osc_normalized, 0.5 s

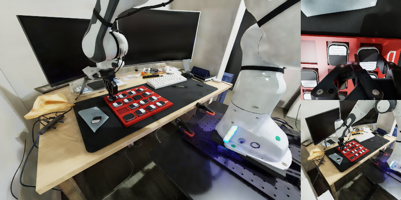R 565 222 37, -3 -1 -100, 100 -9 -3, 41. Camera -3 475 368, 61 -60 -52, -70 -72 1

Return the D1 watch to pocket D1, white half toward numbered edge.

[0.002, -0.002, 0.000, 0.005, 0.001, 0.002, 0.36]
